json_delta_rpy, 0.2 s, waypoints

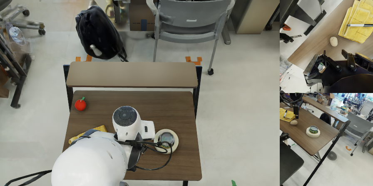R 545 53 95, 6 -2 -100, 62 79 2, 70. Camera 245 2 1034, 51 3 -86, 5 -100 -1

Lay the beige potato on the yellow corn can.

{"arm": {"position": {"x": -7.3, "y": 13.0, "z": 5.1}, "rotation": {"roll": 0.7, "pitch": 2.5, "yaw": -7.0}}}
